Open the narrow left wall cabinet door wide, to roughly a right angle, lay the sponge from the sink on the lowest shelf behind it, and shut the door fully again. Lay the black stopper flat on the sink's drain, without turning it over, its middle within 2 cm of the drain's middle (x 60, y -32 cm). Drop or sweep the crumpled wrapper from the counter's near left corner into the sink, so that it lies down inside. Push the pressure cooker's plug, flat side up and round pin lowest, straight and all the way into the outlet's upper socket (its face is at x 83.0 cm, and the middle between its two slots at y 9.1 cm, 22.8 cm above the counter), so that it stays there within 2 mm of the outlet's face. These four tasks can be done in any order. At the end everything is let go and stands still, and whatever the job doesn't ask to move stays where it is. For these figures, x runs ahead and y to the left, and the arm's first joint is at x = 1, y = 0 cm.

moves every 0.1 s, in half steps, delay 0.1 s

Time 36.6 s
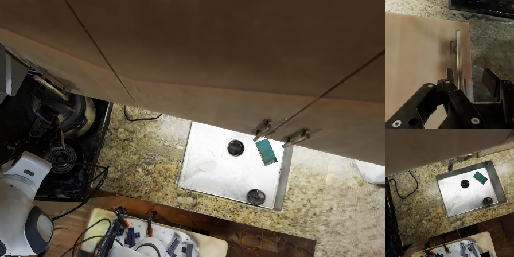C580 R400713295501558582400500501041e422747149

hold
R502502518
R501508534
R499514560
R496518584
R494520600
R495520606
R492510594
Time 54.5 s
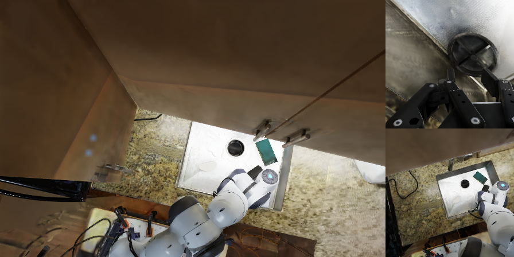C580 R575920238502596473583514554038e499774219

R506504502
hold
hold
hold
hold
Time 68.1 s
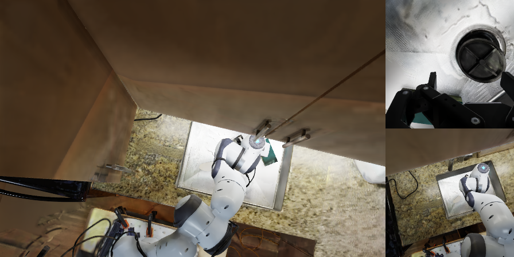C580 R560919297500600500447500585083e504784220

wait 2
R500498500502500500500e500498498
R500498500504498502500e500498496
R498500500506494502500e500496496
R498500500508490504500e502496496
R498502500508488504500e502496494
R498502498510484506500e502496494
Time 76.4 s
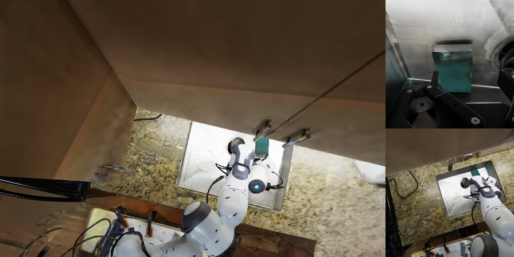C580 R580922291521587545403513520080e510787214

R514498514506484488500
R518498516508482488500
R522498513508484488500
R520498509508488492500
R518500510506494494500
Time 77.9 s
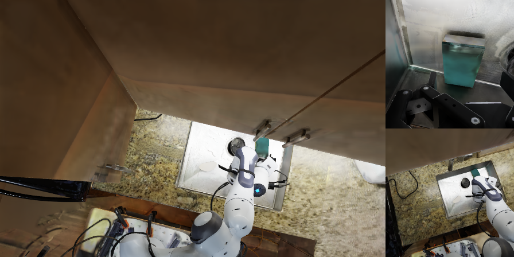C580 R583921293523583551403521511083e517792206

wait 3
R502512504
R506524508
R512540518498498500500
R517552524
R515546522
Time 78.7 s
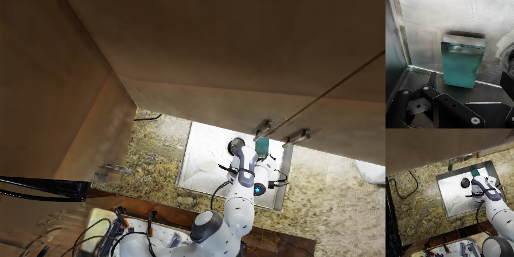C580 R584923294523583551403521510083e517794207

R513544526
R513538526
R515534524
R510526518
R508524516
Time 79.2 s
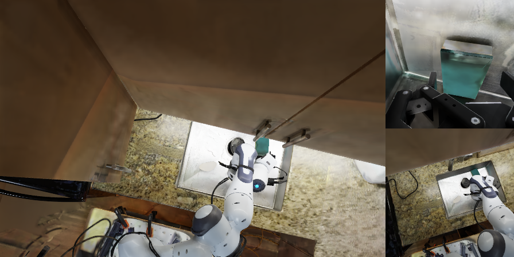C580 R585930298524583551403522510083e517801211

R506522516
R506520516
R506522516
R504522518
R504520516
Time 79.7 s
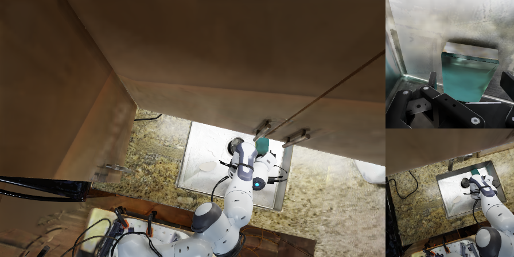C580 R587933299525582551403523509083e517805213

R502516514500500506500
R502510510500500506500
R500506508500500506500
R500504506500500506500
R498504506500502506500
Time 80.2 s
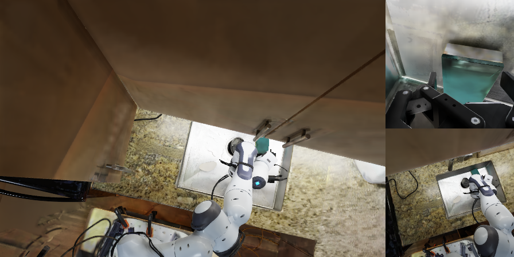C580 R587935301524582551403523509083e517807214

R498504504500502506500
R498504504
R498502504
hold
hold
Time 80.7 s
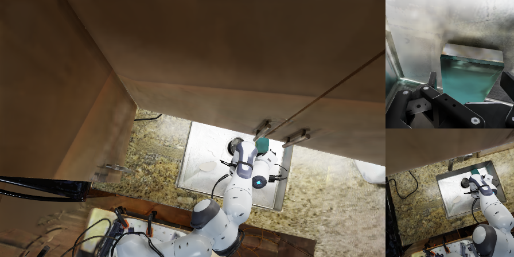C580 R587936301523583551403521510083e516807216

hold
hold
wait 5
R498498498500498500460
R498498498500498500460
R498498498500498500460
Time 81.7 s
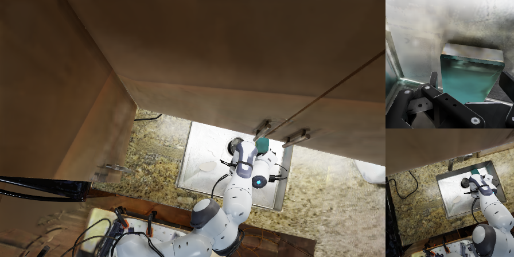C580 R587936301523583551403521510075e516807216

R498498498500500500460
R498498498500500500460
R498498498500500500460
R498498498500500500460
hold
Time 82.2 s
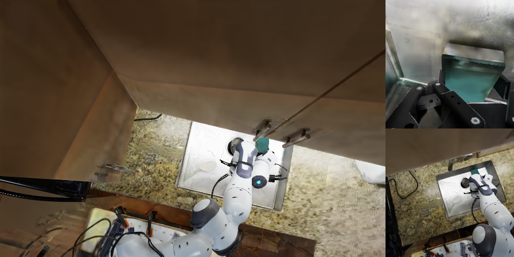C580 R587936301523583551403521510061e516806216

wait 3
R494478494
R490458490
R482424486
R476398483
R453380475498506504490
R433374468496514510490
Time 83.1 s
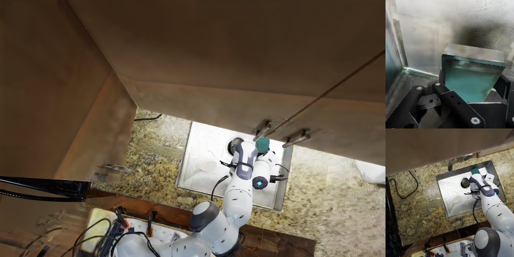C580 R586927300523583551403521509061e515798214

R401380460490526518490
R375384455487534524490
R359390456485538526490
R393416467488530518490
R391414469488530518490
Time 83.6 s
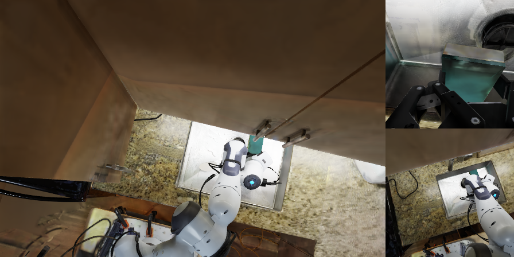C580 R570908295520588544403511522061e501775216

R401426474490526516490
R403432478490522514490
R404432490492518512490
R422446496494512508490
R424450502496508506490
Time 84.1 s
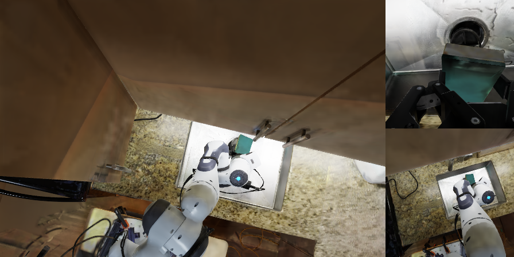C580 R552897291517592535406504534061e482760218

R422452504496506506490
R416448508496504506490
R428454512496504504490
R424452516498502502490
R420450518498500502490
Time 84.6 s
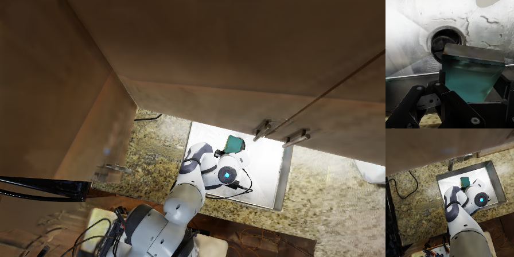C580 R539891290514594531407502537061e470753215

R412450520498498502490
R426454520
R425454524498498502490
R423454524498496502490
R417450526498494502490
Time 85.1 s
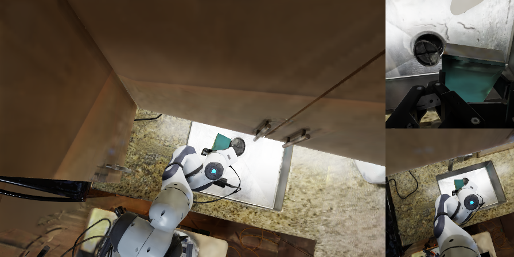C580 R524885291512595528407501536061e462748210

R429456526
R427452526
R423452526504496498490
R415448526504494498490
R429454526504494500490
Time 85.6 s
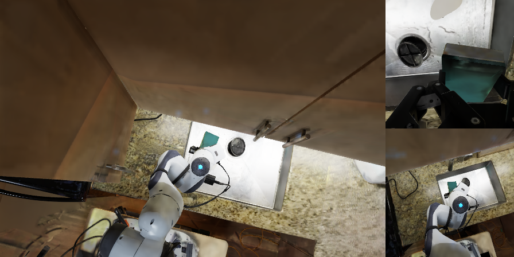C580 R510880292510596527406501533061e457744204

R427450524506496500490
R425448522506496498490
R417444522508496498490
R427450522508496500490
R423446522510498500490
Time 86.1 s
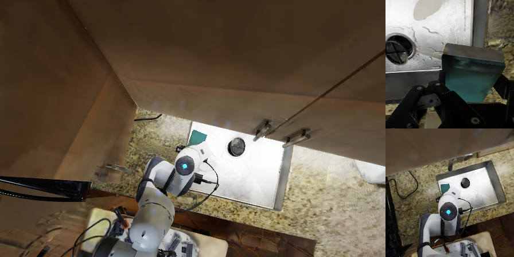C580 R496875293510596528405501530061e453741196

R419444522510498498490
R411440522510496498490
R425446522510498498490
R424444518512498498490
R424442516512498498490
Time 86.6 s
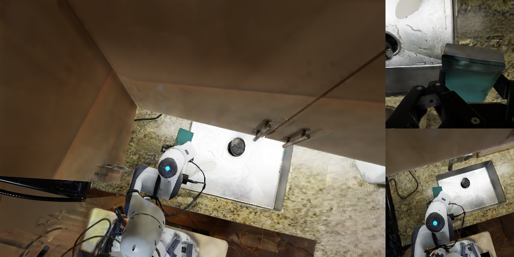C580 R481869294510594531404501528061e450739187

R418438514514498496490
R432444516514498496490
R432442514514500496490
R430438512516500496490
R422434512518500496490
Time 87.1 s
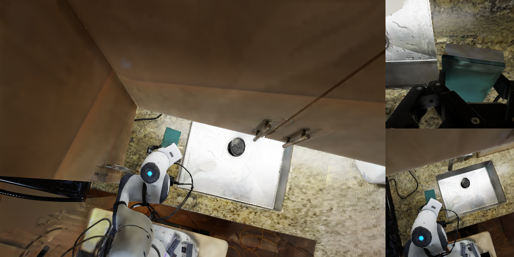C580 R467863293511593536404501527061e445739178

R434440514516500496490
R430438512518500496490
R428436512518500496490
R418434512520500496490
R430440514518500496490
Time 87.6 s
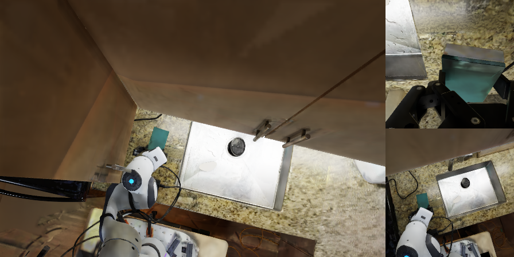C580 R454856292512590542404501526061e440739168

R414424510522500495490
R396410509526500493490
R378388507530498493490
R370372501532498493490
R378356499530500493490
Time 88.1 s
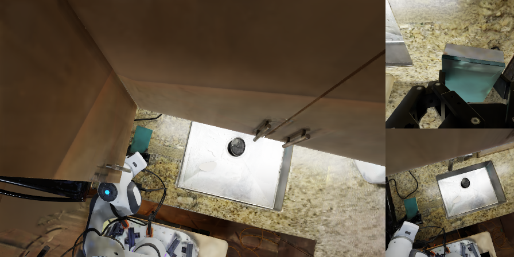C580 R437845291515584552403501525061e433743155

R410384500522500497490
R406376502522498499490
R406364506520498502490
R394344511520496504490
R410372510516496504490
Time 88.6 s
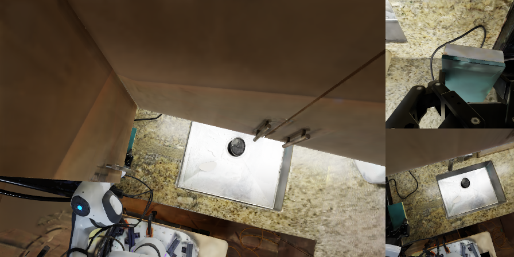C580 R425827290520576562404504526061e428750139

R414362510514494506490
R418354508512494506490
R422332510512492506490
R432364510508492506490
R438356512506490506490
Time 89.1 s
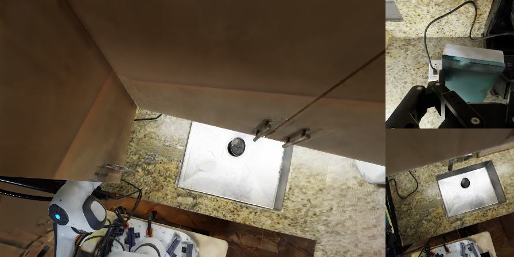C580 R417805290521570568404503527061e427755131

R448348513504488504490
R454326517504488504490
R458358517504488506490
R464352519504488506490
R468346519502488504490
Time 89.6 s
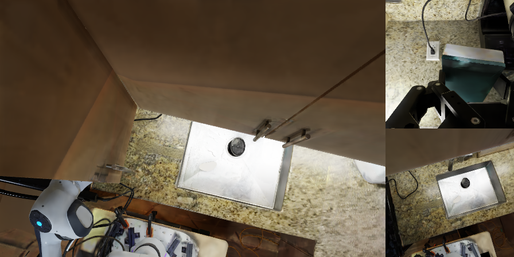C580 R414782290521567571404502526061e428756130

R473326523502488504490
R471360523500488506490
R471354527500488506490
R471348529500488506490
R473326531502486504490
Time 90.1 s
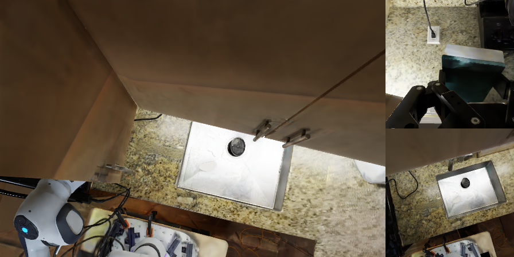C580 R415760290521566573403502526061e427754132

R471360529502486506490
R473354529502486506490
R475348531500486506490
R475324531502486504490
R475356529500486506490
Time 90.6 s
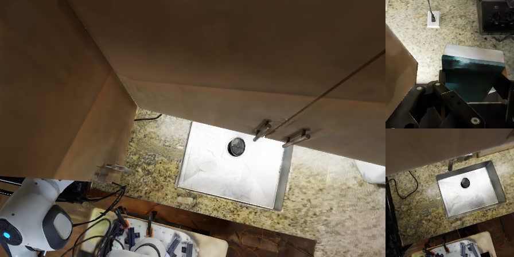C580 R415737291520564574403502524061e427751139

R477352531500486506490
R475394529500486506490
R475422527500486504490
R473450525500488504490
R473466521500488504490
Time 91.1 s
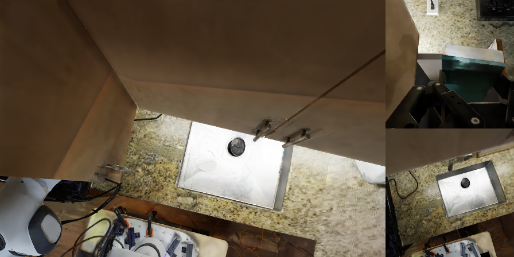C580 R416720292519564575403502523061e427746148

R474470517500490504490
R474470515502490504490
R478472513502492504490
R484476508502494502490
R492482504
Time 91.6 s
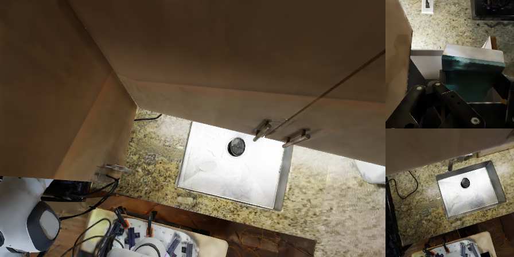C580 R413717294515565575402501519061e428745151

R496490500
R498496498
hold
R502504496
R502504498
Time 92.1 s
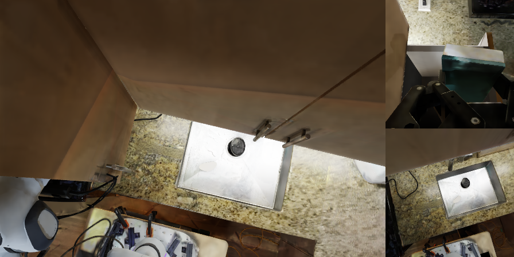C580 R412715295514564575402500518061e428745152

R502504498
R502504498
R502504498
R502504498
R502504498
R502502498
R502502498
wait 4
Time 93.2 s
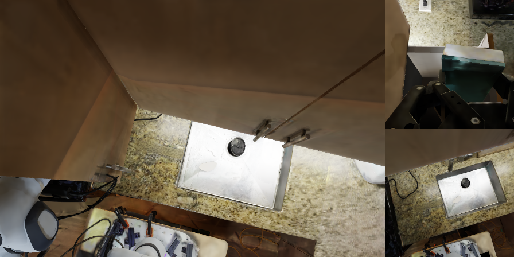C580 R412716295514564575402500518061e427745152

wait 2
R510510514494506498490
R521524527488512496490
R531538547482518494490
R540542567478524493490
R540532569478524493490
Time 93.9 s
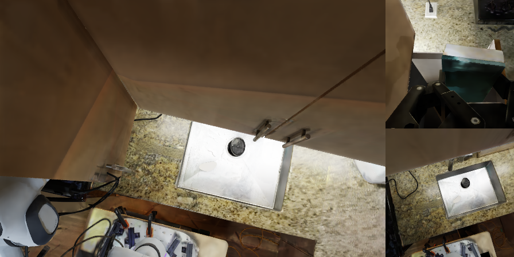C580 R415721297519568570403504523061e426744155

R536522581482520494490
R534512587486516496490
R526504575492512498490
R524500581494508500490
R522498585498506502490
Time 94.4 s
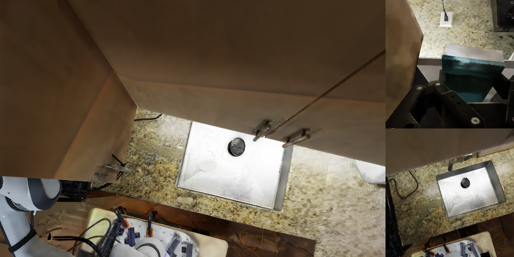C580 R422728311529574560406511532061e427741171

R516492570
R516494576
R518494584
R512492570
R514496578
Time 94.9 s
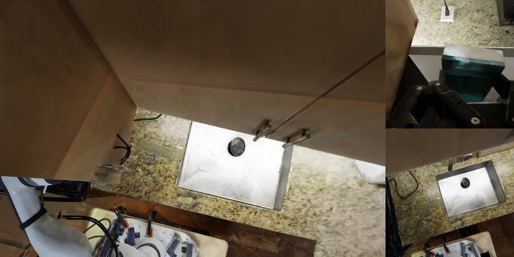C580 R426730323530575559406512533061e432740183

R518498586
R514496570
R512502568
R510508564
R505514552
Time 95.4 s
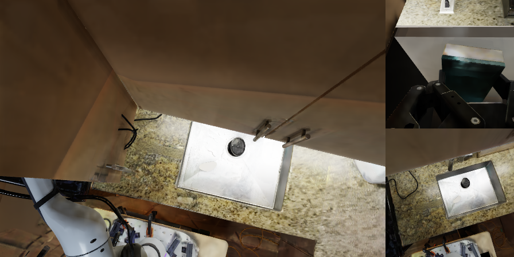C580 R430731335530574559406512533061e439741196

R499522544
R493516528
R488508518
R486502514502502500518
R486504514502502500518
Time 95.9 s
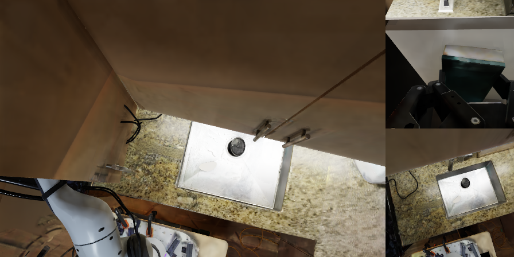C580 R431734340530575559406511533061e441742201

R486504514502502500518
R488502514502502502513
R492500510
R496498506
hold
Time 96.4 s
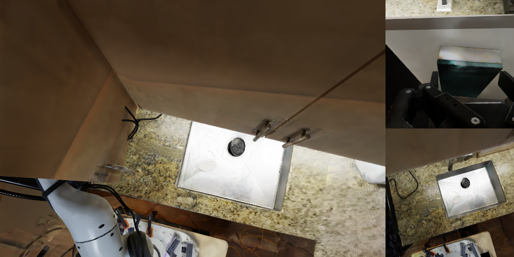C580 R430735342530575559406510534079e442743202

hold
hold
R502500496
R502500496
hold
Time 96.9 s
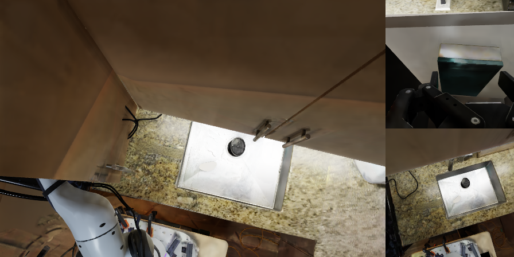C580 R430734342529575559406510534079e442743203

R498492488
R493482478
R487468462
R483456448
R478450439
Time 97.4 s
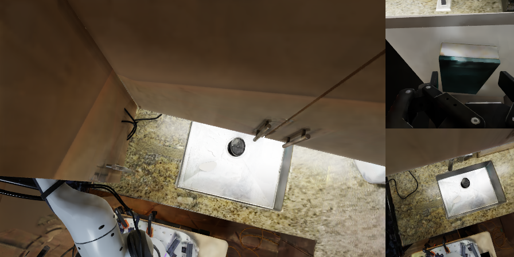C580 R429732340530575559407510534079e441743202

R474448435
R472450435
R472452437
R479470455
R485486474
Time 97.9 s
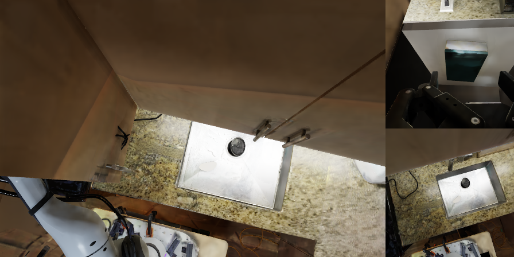C580 R425722329532574560407511536079e439742199

R492500488496494502500
R494506496496494502500
R494506498496494502500
R494506498496494502500
R496504498
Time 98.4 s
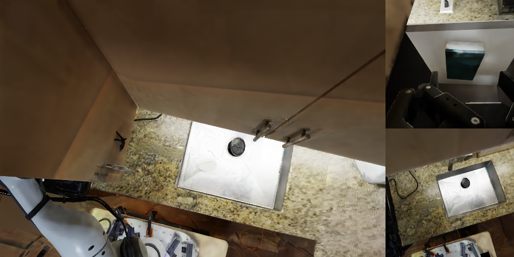C580 R424720327531574559407510536079e438742198

hold
hold
R504500500
R504500500
hold
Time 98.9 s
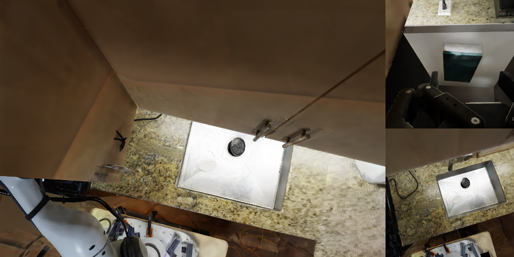C580 R424721327529575559406510534079e438742198

hold
hold
hold
R491494472502500500460
R483492444504498502460
R480486418508496500460
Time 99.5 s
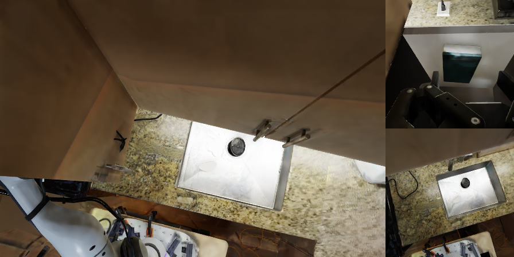C580 R423721325527576559406508532072e437742196

R484484404512498498460
R487486396512502496460
R498496418512504494460
R500498422512502496462
R498500424512500498472
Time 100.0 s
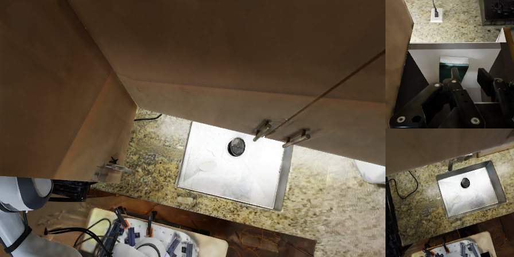C580 R416717309523575562404505529023e430740178

R494500416510498500482
R494498430510498500492
R492494426510496502500
R490492424512494502500
R490488416512492502500
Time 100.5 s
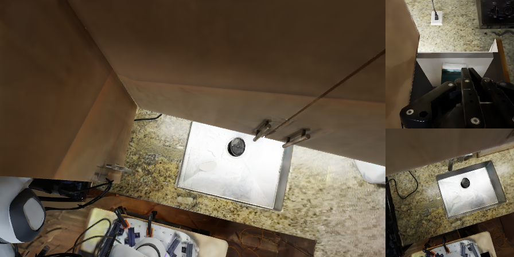C580 R414715295521573565404504527000e425743162

R492490432510492502500
R494484428512490502500
R496482428512488502500
R498476420512486502500
R498480436510488502500
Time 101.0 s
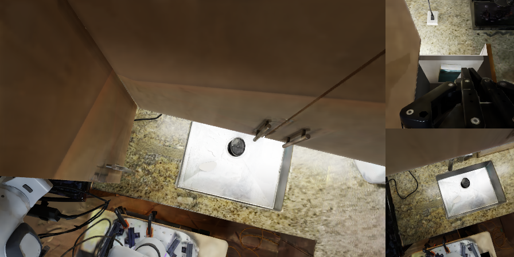C580 R411711280517569570402502522000e423747150

R502474434510484502500
R506472432510482502500
R510466426510478502500
R510474438508482502500
R522472437508480502500
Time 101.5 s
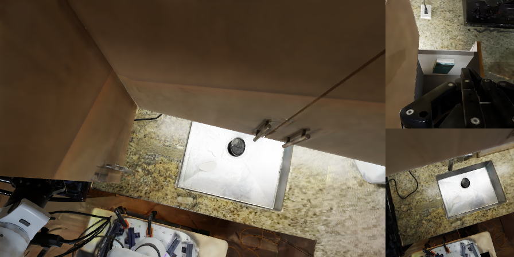C580 R410704266509564576401500512000e425751140

R534472437506478500500
R544468435506476500500
R539476447504480502500
R547478453506478502500
R557478457506478502500
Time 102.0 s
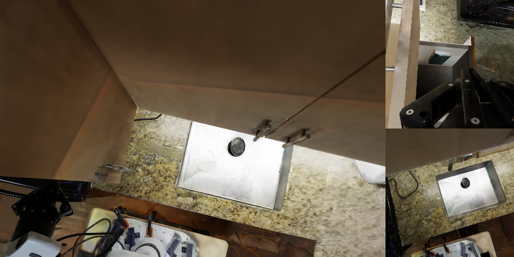C580 R416696255500560580400501500000e430753133

R569476456506474502500
R559482465504478504500
R563484470504478504500
R567484474506476504500
R577480476506474504500
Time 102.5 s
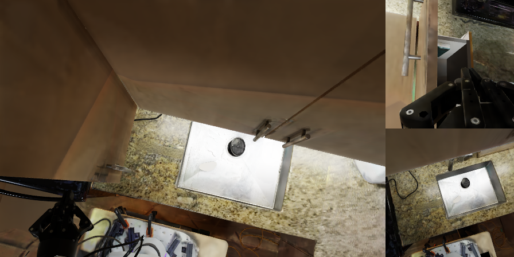C580 R427690246489555583401500487000e437755129

R566486482504478504500
R568484496504474504500
R570480510506470504500
R579474520508466504500
R561480524506474504500
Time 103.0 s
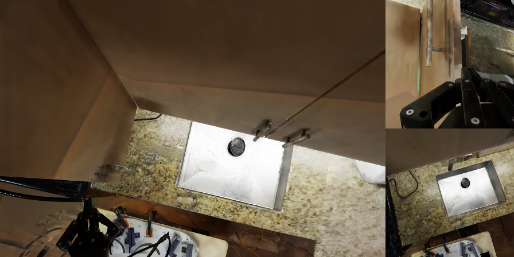C580 R440686242476550583404500472000e445755127

R551482549506474504500
R542484571506474504500
R544480591508470506500
R538482585508476506500
R532482595508478506500
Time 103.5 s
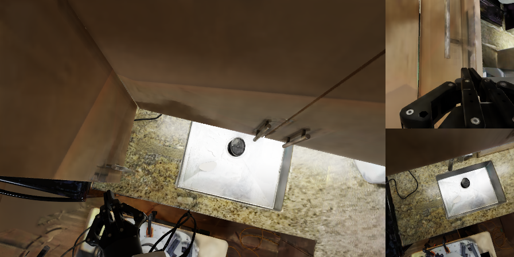C580 R451684248461545580410500456000e455753132

R527482601508478506500
R525480609510478506500
R520484598508482504500
R496486594508488504500
R472486591508494504500
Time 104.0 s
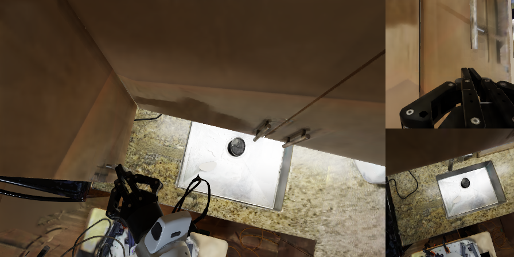C580 R456682262449540576417500444000e461748141

R442488575506502502500
R424492562502510502500
R407498550500516502500
R407504544498522502500
R421512542498524502500
